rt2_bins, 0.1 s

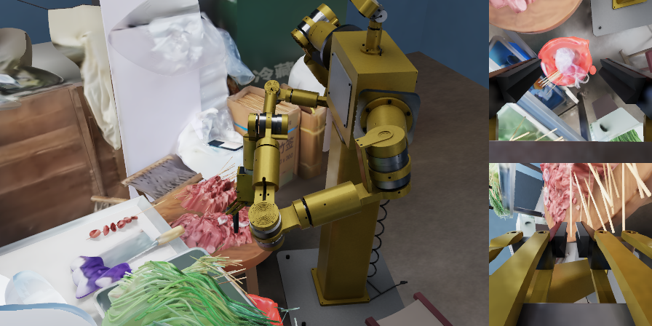R 237 -243 86, 22 81 -54, 12 -57 -81, 12. L 335 255 220, 0 0 -100, -98 21 0, 77. Camera 497 1558 1369, -9 -82 -56, -99 11 0

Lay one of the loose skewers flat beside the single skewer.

0 129 133 124 128 128 128 224 128 128 128 128 128 128 37
